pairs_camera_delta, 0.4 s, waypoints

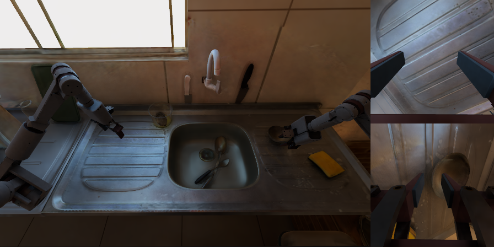R 420 73 757, 1 32 95, -1 -95 32, 29. L -291 39 726, 10 55 83, 88 34 -34, 78. Base. Head 0 46. Camera 648, -1 -70 -72

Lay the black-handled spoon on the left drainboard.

R: position x=-1 y=-8 z=-22 rotation rx=+0.6 ry=-0.4 rz=+0.1 grip=+27 | L: rotation rx=+0.0 ry=+0.2 rz=+0.0 | base forward=+0 left=+0 turn_left=+0.0 | head pan=+0.0 tilt=-0.1
